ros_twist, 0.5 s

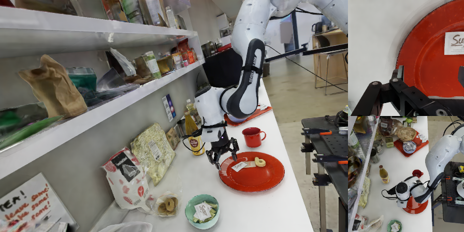R 524 139 68, -4 -1 -100, -75 -66 3, 75. Camera 346 746 537, 48 -83 -29, -87 -40 -31

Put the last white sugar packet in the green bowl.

twist: {linear: {x: -0.022, y: -0.067, z: -0.026}, angular: {x: -0.01, y: 0.01, z: 0.03}}
gripper: {position: 0.075}
